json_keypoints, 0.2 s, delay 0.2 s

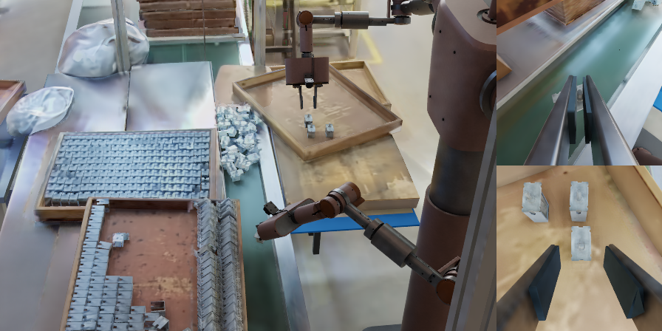R 339 -538 53, 1 53 -85, 100 -2 -1, 38. L 553 66 50, 48 -57 -67, -76 -65 0, 4. Camera 705 1507 1312, -6 -80 -59, -100 8 0
{"right": {"points": [338.7, -602.2, 154.2, 310.4, -537.8, 52.8, 368.2, -539.2, 52.3]}, "left": {"points": [494.7, 133.9, 130.2, 543.4, 58.0, 50.1, 562.0, 73.9, 50.1]}}

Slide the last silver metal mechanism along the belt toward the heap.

{"left": {"points": [496.6, 120.4, 109.2, 543.5, 44.3, 28.4, 559.1, 56.8, 28.3]}}
